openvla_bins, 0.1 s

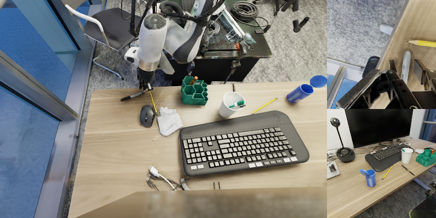R -102 -96 745, -22 50 84, 42 82 -38, 34. Camera 651, 1 -44 -90

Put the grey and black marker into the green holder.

128 128 128 128 128 128 98
